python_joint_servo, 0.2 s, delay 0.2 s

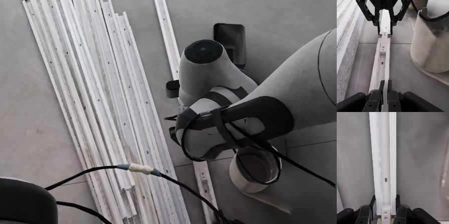R joints 7 23 29 -134 -14 146 32, 374 -88 14, -13 -4 -99, 25 -97 0, 33. L joints -85 39 -4 -111 61 114 -147, 193 -145 22, 77 20 -61, 25 -97 0, 9. Camera 47 -35 883, 43 2 -90, 6 -100 0
right.servo_j([0.123, 0.407, 0.499, -2.335, -0.242, 2.542, 0.555])
right.gripper.move(0.033)
left.servo_j([-1.475, 0.677, -0.076, -1.932, 1.059, 1.995, -2.572])
left.gripper.move(0.009)

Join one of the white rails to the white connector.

right.servo_j([0.121, 0.395, 0.510, -2.351, -0.222, 2.529, 0.559])
right.gripper.move(0.000)
left.servo_j([-1.465, 0.676, -0.087, -1.932, 1.062, 1.993, -2.572])
left.gripper.move(0.000)
